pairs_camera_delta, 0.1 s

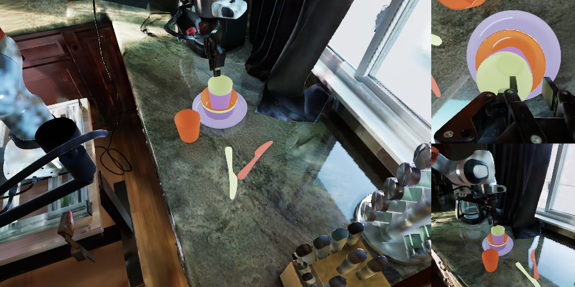R -3 -225 825, 4 70 71, -32 -67 67, 35. Camera 670, 0 -61 -79

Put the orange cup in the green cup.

position x=-48 y=+26 z=-44 rotation rx=+0.0 ry=-0.8 rz=+0.1 grip=+1
